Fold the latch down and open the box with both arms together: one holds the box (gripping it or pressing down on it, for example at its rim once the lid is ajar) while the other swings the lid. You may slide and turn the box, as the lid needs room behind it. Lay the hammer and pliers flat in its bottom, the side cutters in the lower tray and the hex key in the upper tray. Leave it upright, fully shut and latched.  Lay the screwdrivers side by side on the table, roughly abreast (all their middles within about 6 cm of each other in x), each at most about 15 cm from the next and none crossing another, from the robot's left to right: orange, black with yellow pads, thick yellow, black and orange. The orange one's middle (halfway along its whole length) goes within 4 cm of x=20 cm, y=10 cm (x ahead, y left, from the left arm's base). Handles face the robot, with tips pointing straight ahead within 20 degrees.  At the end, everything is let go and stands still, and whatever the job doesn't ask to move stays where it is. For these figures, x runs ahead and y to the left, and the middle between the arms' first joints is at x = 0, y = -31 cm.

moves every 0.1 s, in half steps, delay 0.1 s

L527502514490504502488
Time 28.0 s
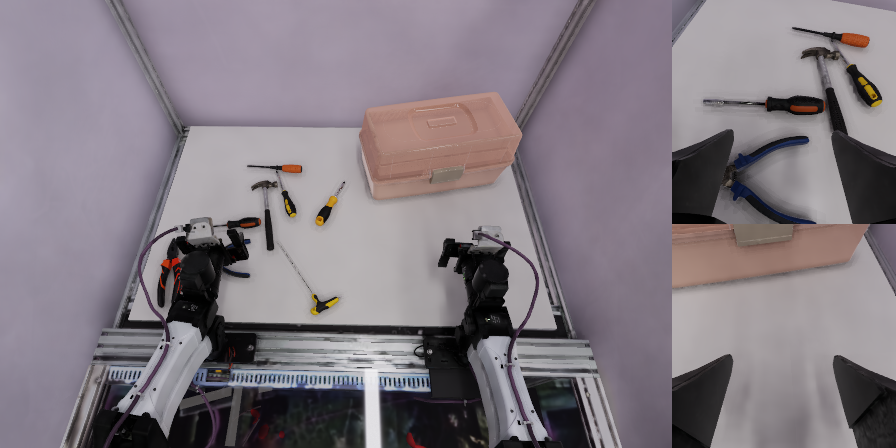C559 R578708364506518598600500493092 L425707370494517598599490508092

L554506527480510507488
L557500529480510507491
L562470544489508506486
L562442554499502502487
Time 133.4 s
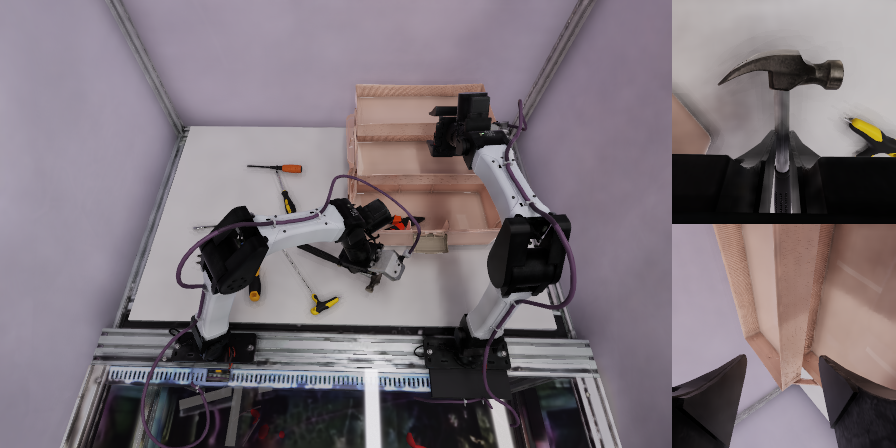C559 R559670429501558581497581442066 L511724350528595484451499413012

L504566486494510498490
L504546486496506498490
L507526488496504498490
L507510488496504498490
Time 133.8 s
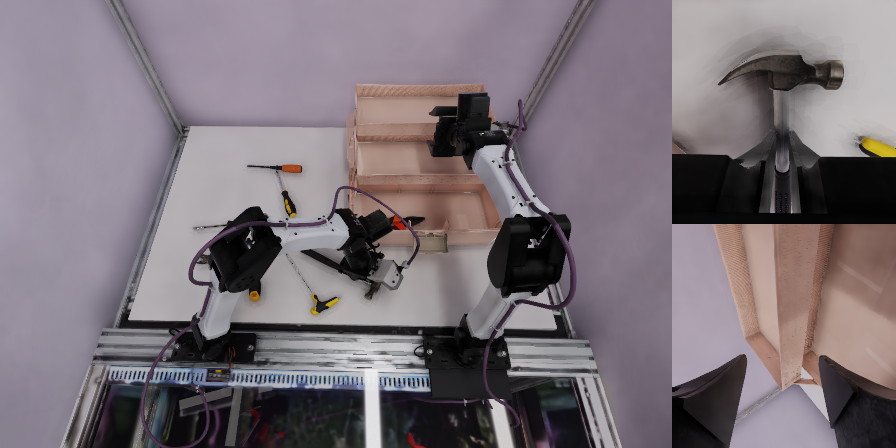C559 R559670429501558581497581442066 L511731350528595483449499414012

L504506486496504498490
L500506485494504499518
L500506485494504499518
L498506484495504502516
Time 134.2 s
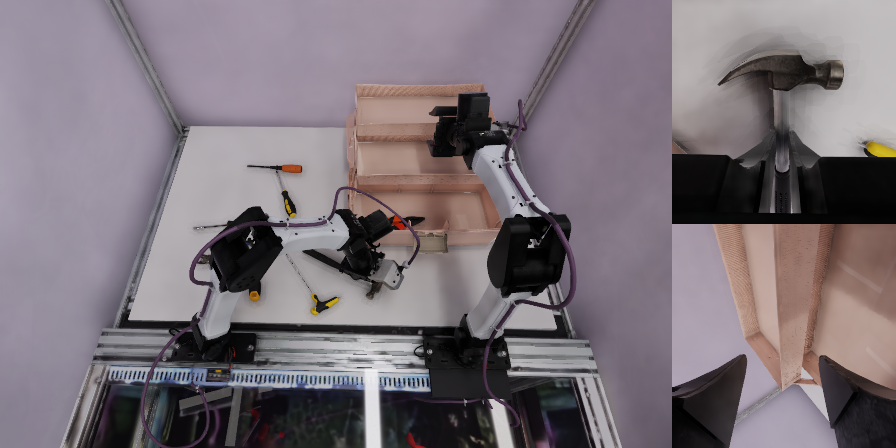C559 R559670429501558581497581442066 L512732350529594483449500414019

L497506486
L496506490
L494508493
L493506497
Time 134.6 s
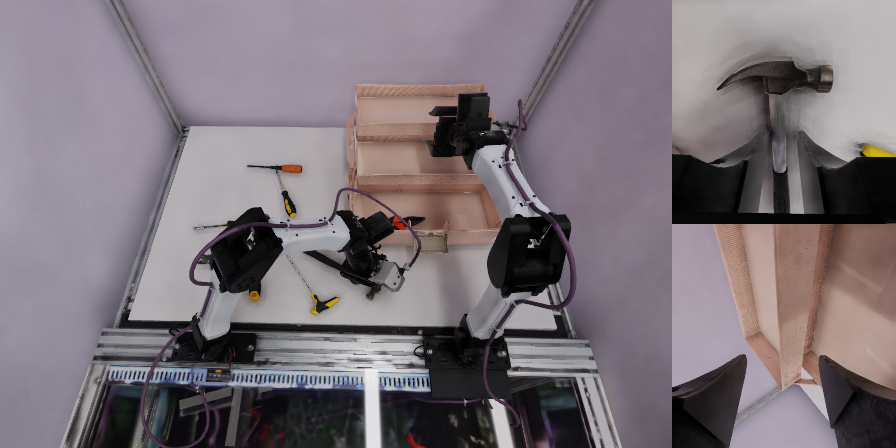C559 R559670429501558581497581442066 L512732349529594482448500415028

L493482497
L492458499
L494428499499498502529
L503400503501498498529
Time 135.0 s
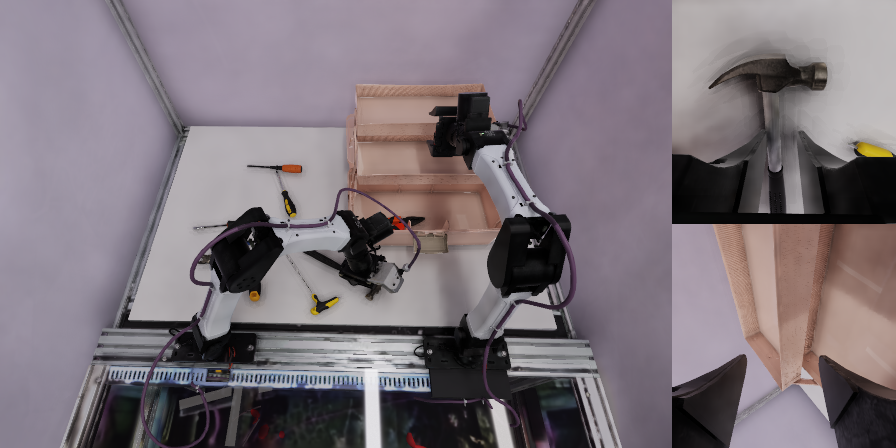C559 R559670429501558581497581442066 L511731348527594480447497415032

L504410506502498496522
L504426506503498493500
L502446505503498493500
L501460507504498495500
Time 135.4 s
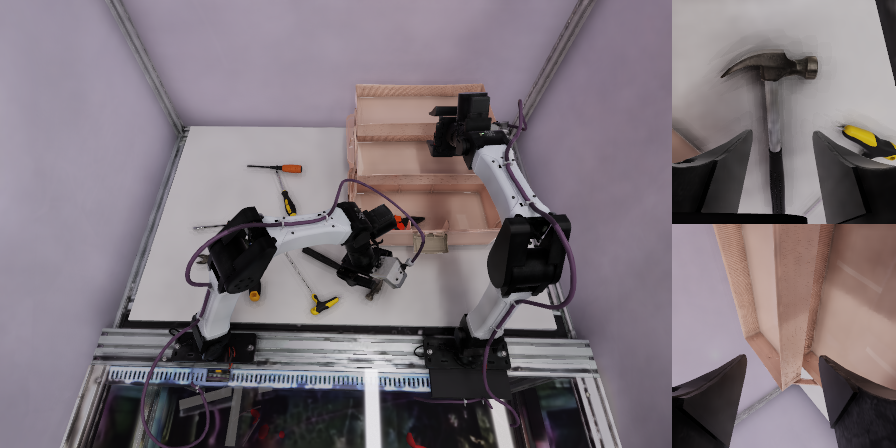C559 R559670429501558581497581442066 L511724347526594479448495415057

L503462508505498493500
L506462511505498493500
L508464512506498492500
L509470510506500492500
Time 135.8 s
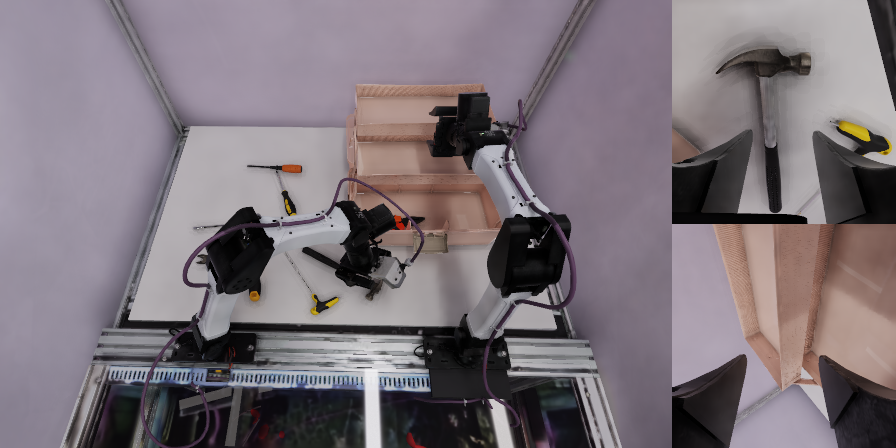C559 R559670429501558581497581442066 L511722347525594479448495415057

L506484507504500495500
L503498503
L501506503
L499508502
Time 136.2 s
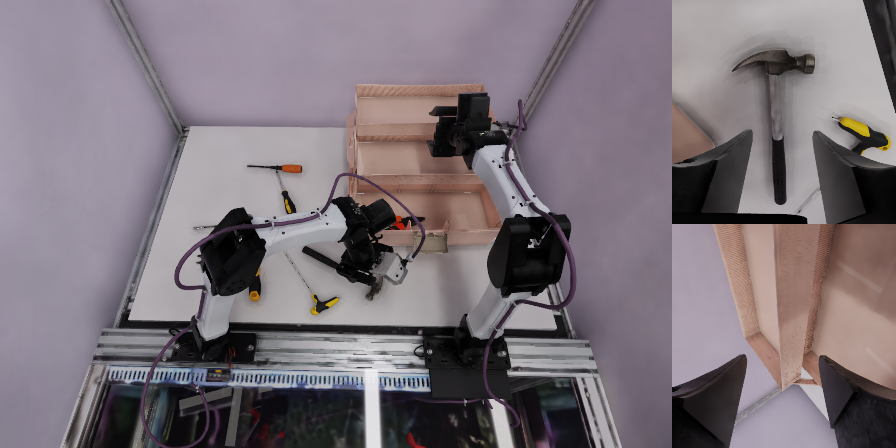C559 R559670429501558581497581442066 L512718347529594481447499415057

L499508502
L499508502
L499508502
L499508502
L499508502
L499508502
L499508502
L497508501
L497506501
hold
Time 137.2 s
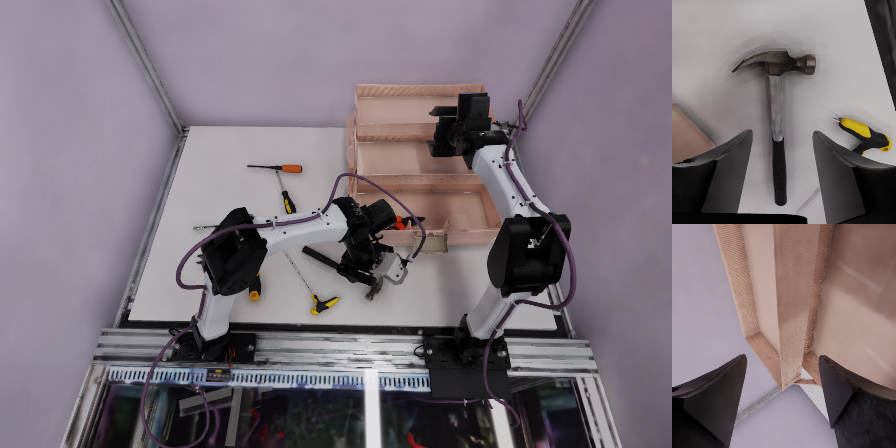C559 R559670429501558581497581442066 L512719348529594480447498415057

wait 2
R492500488498490495500 L473490512505490498500
R483502473495482487500 L447478523512482497500
R483502473495480485500 L445478522512482497500
R479500463494474482500 L436460529517476492500
R471494455495470481500 L440448533521474487500
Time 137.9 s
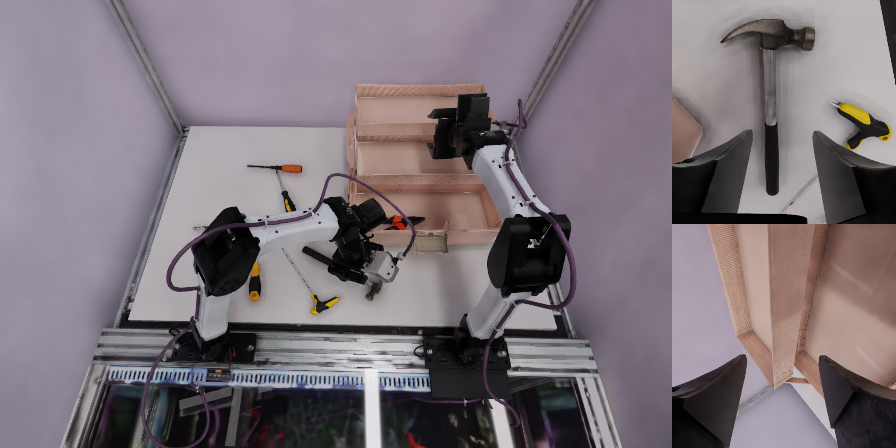C559 R559672427499560580504580440066 L505718350529595486452501412057

R467492449494468478500 L430454531520470489500
R463492445495464476500 L422454536522468490500
R463496443493462475500 L423456539524466490500
R466500447493464475500 L426462536521468492500
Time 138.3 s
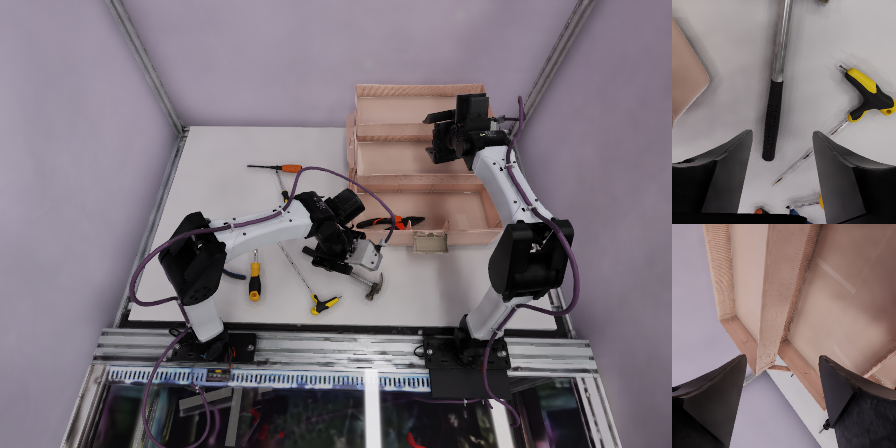C559 R556671423496562579518578440066 L495712354533594497463510408057

R467502445491464475495 L423462537523466492500
R465502444493462475495 L422462536523466492500
R467500445493464475500 L425466533520466493500
R469498445495462476500 L422464534522466494500
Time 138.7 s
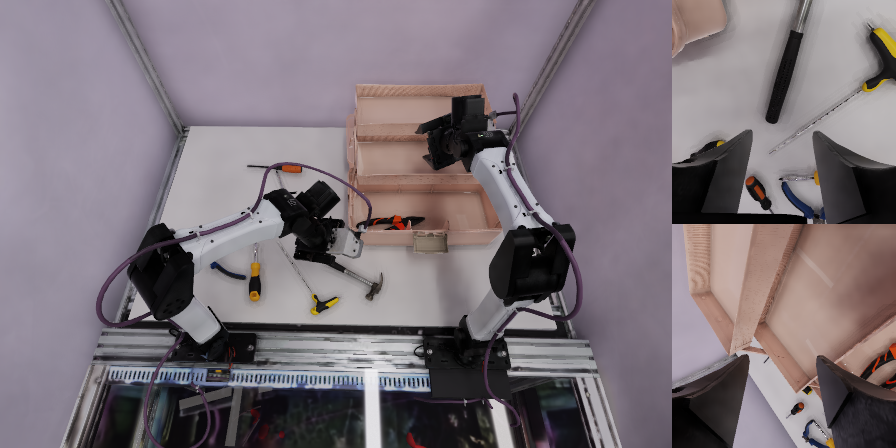C559 R552673417491566575535572440062 L484707359535593511477520405057

R468498443495462476500 L422464536522466494500
R471498446497464477500 L423470533519468495500
R469500445497462477500 L421468532522466494500
R469504445497462477500 L421466534522466494500
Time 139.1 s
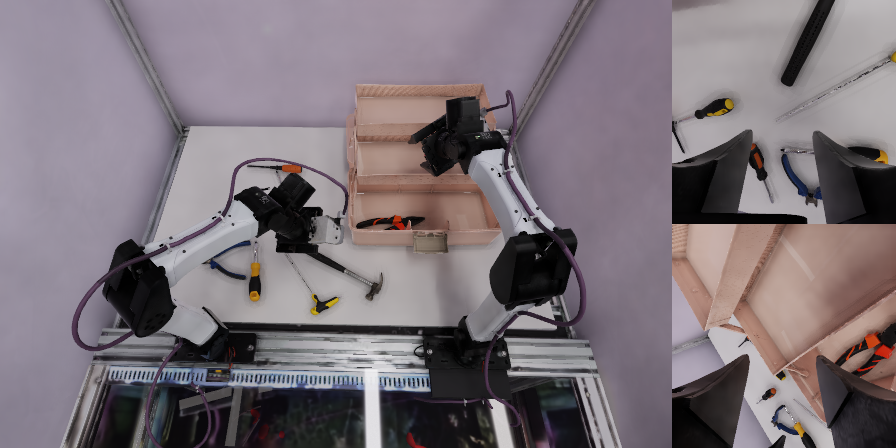C559 R548673410488569571551566445062 L473701365534591525491529405057

R471508446497464477500 L425470529521468496500
R471512444495462476500 L423468533521466496500
R470518442495460476500 L423470533521466496500
R476520444494464478500 L427474530519468497500
